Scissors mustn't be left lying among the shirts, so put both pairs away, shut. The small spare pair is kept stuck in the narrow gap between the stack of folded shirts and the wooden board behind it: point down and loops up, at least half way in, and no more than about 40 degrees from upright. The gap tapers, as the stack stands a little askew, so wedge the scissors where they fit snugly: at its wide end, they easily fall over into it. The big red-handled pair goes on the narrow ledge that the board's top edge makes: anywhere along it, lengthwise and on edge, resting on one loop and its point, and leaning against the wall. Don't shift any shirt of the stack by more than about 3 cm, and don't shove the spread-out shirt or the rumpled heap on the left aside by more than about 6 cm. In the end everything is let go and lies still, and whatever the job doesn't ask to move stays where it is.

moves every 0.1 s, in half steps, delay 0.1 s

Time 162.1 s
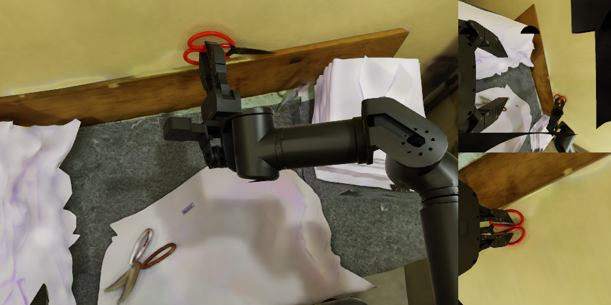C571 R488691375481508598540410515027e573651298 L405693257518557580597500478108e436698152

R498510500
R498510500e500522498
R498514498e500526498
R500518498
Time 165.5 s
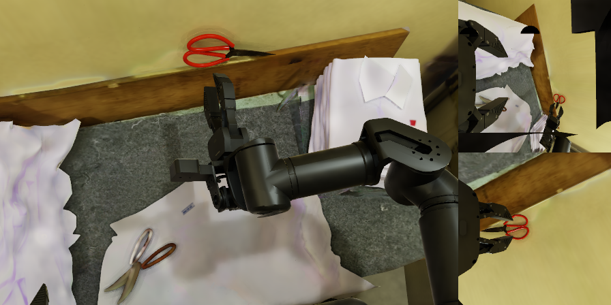C571 R492691355480506598540409514046e579666295 L405693257518557580597500478108e436698152

hold
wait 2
R496504491496496499500
R492510482493492496500
R482516468487484493506
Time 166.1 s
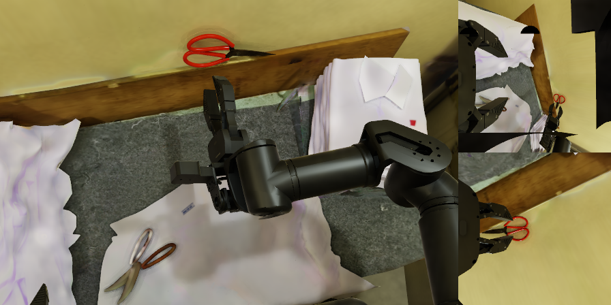C571 R491692353479509597540410517046e580667295 L405693257518557580597500478108e436698152

R477520456483478492506e520500500
R474522447479476491509e522498501
R475526444477474491506
R473524443477472491508
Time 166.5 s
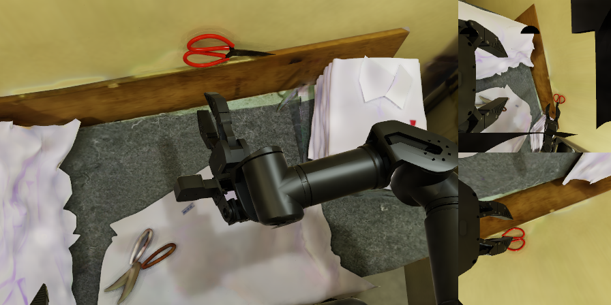C571 R486698344465524590530411535054e583665295 L405693257518557580597500478108e436698152

R475522444479474491506
R473522443479474491508
R472526441477474491506
R475522446479474491508
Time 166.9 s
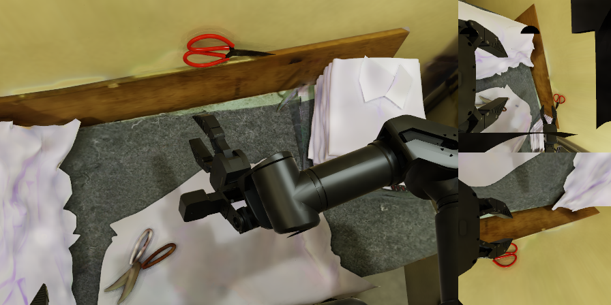C571 R480704332450541576515418555062e586660297 L405693257518557580597500478108e436698152

R473522445479472491506
R475524446480474490508
R475524446480474490506
R473524445479474491508
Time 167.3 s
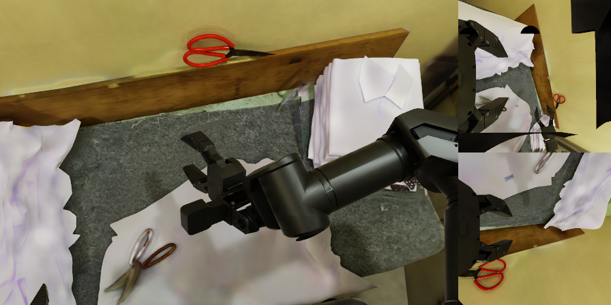C571 R476709321442555560500426568070e588654298 L405693257518557580597500478108e436698152

R477524446479474491506e504486501
R477526446480474490508e500490500
R475526446479474491506
R473524447479474491508
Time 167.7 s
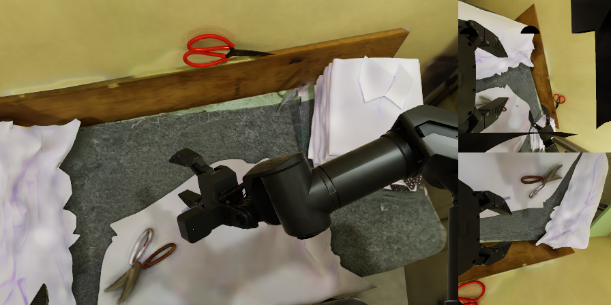C571 R469716307436569534478441578080e588650298 L405693257518557580597500478108e436698152

R475528446478474489505
R473526445478474489508
R474528447479476491506
R474528447479476491508e473512500
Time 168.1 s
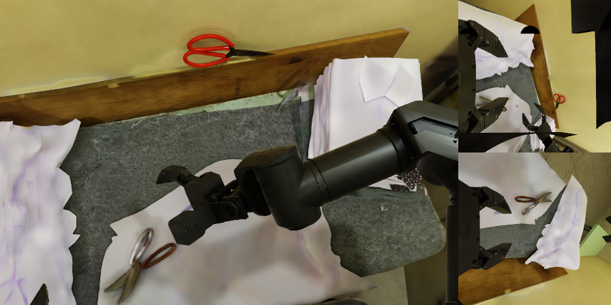C571 R464721294437577509459456580088e585648298 L405693257518557580597500478108e436698152

R473530445478474489506
R471528443477474491508
R471528445477474491506
R475532446478474489508
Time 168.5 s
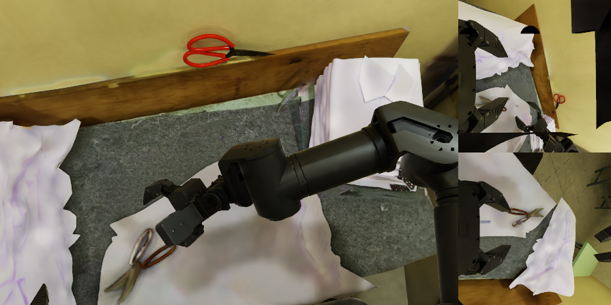C571 R459726282443580484441473576096e579650298 L405693257518557580597500478108e436698152

R473532445477474491506
R474538449477476491507e448546487
R479542457479478491505e450550483
R484526470487488495500
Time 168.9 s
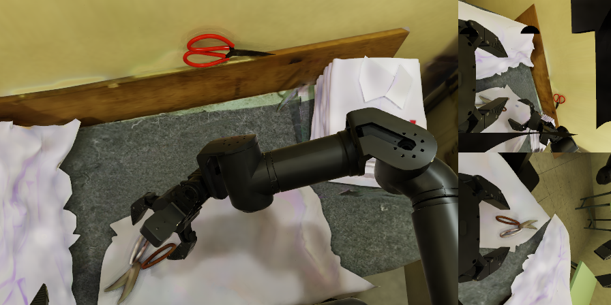C571 R454733271454580461426489566104e569656296 L405693257518557580597500478108e436698152

R488526487493492496500
R494530490493490496500
R498536491493492496500
R497530493495494497500e488536487
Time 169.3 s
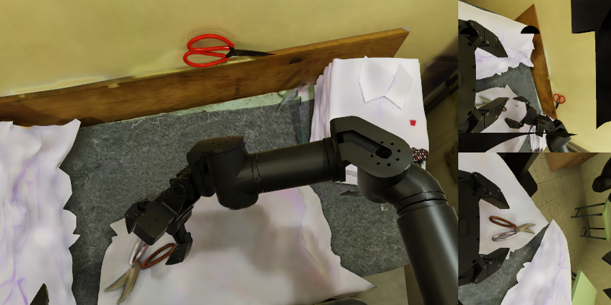C571 R452738268459578453421496561107e563661294 L405693257518557580597500478108e436698152

R499522496497496497500e492534488
R495514495494498499500
R497512497
R496514499498498500500
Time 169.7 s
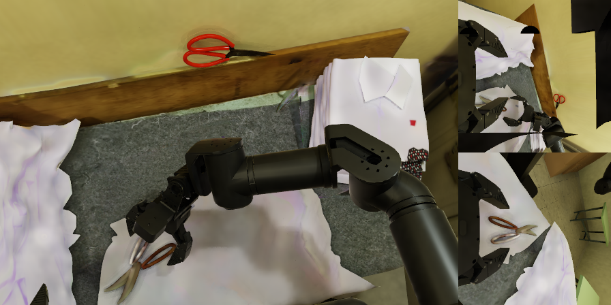C571 R452743268462577449419499559107e561666292 L405693257518557580597500478108e436698152

R498514498498496500500
R500516498
R500510498e499516494
R500504498e499514496
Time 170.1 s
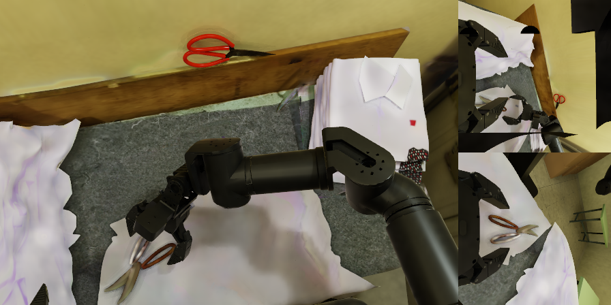C571 R452745268463577448418499557107e560668291 L405693257518557580597500478108e436698152

R497498497
hold
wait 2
R500506502
R499512504
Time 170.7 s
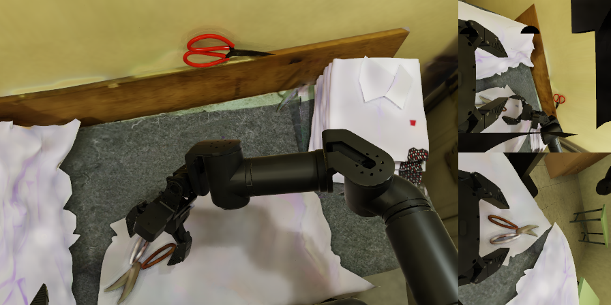C571 R452745267463577448418500557107e560670291 L405693257518557580597500478108e436698152

R500512502498500500500
R502514502
R501514504
R502514502
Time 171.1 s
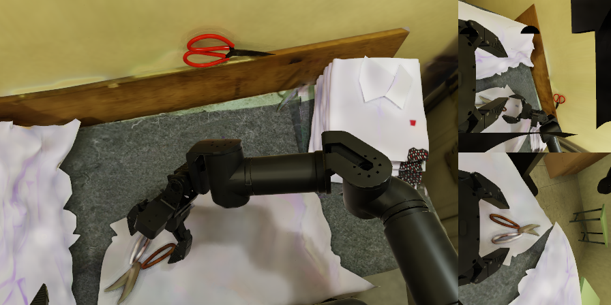C571 R452748269463576447418500558107e560671290 L405693257518557580597500478108e436698152

R500514502e498522489
R500516502e496524489
R496510499
R498510500
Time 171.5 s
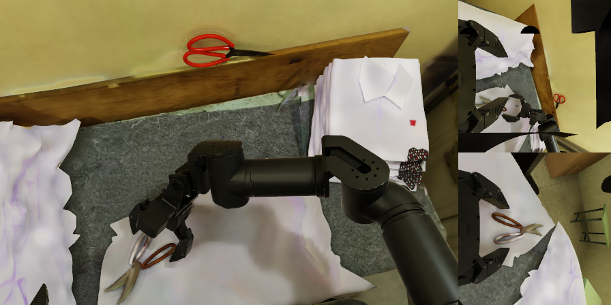C571 R452751269463577447418500557107e560674289 L405693257518557580597500478108e436698152

R498512500
R498514498
R501514496
R500516498
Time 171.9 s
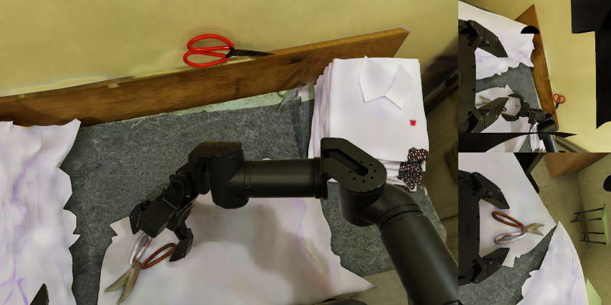C571 R452753270463576447418500557107e559676288 L405693257518557580597500478108e436698152

R500512498e496518489
R498514498e496518489
R497512495
R500512500
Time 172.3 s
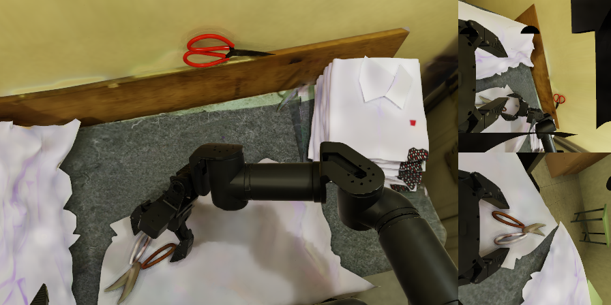C571 R452755269463576447418500557107e559678287 L405693257518557580597500478108e436698152

R500500500
R500500500
hold
hold
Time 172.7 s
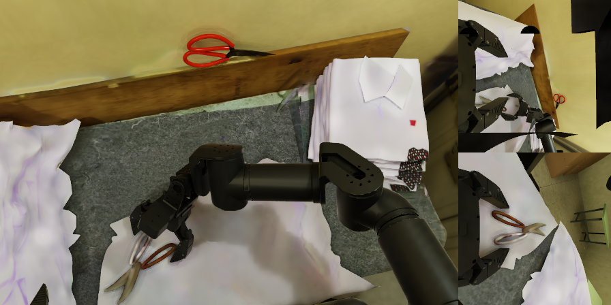C571 R452755269463576447418500557108e559678286 L405693257518557580597500478108e436698152

R503492505500500500483
R508484512500500500483
R509484514500500500470
R508488512500500500477
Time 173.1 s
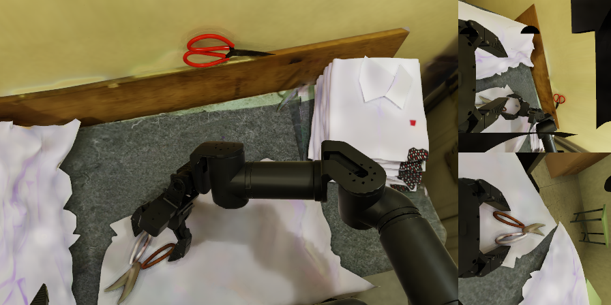C571 R453753270463576447418500557094e560677287 L405693257518557580597500478108e436698152

R506490510500500500470
R508494510500500500479
R507496508500500500471
R505498505500502500479
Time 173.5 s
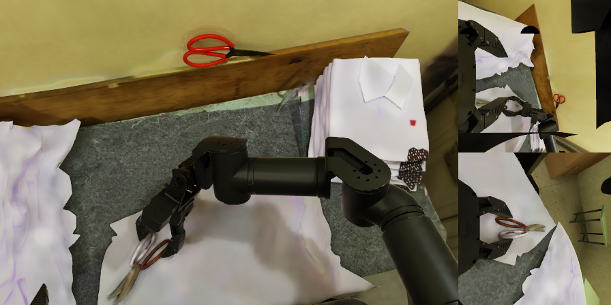C571 R453751272463576446418500557062e561676288 L405693257518557580597500478108e436698152

R503500503500502498460
R503504505500500498460
R503504503500500500460e503508497
R503504503502500500460e503510497
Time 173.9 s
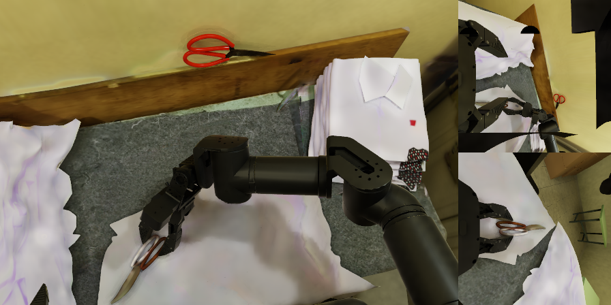C571 R454750272463576446418500557045e561676288 L405693257518557580597500478108e436698152

R502504502500502498460
R502496502
R502488502
R502460502
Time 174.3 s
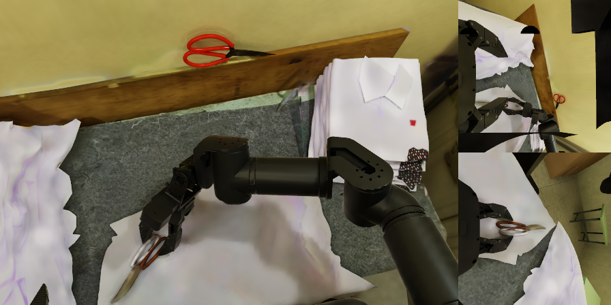C571 R454750272463576447418501558045e562676288 L405693257518557580597500478108e436698152

R500436500
R494414501
R496408501
R495440503
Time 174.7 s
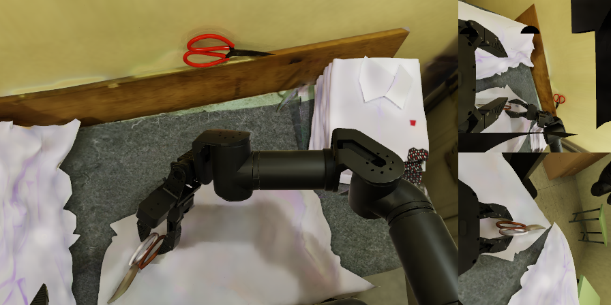C571 R455738272464576447419502558045e564672291 L405693257518557580597500478108e436698152

R495474503e504502501
R500496498
R497494497
R498494500
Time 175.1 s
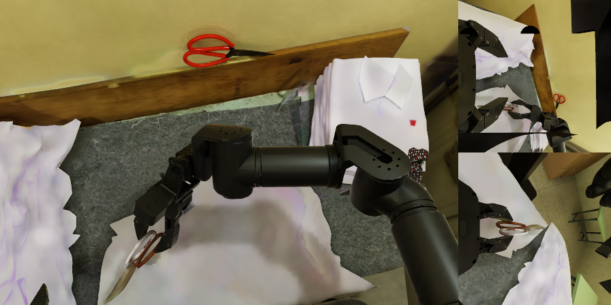C571 R454734273464577447418501558045e564670292 L405693257518557580597500478108e436698152

R498494500
R498496500
hold
hold
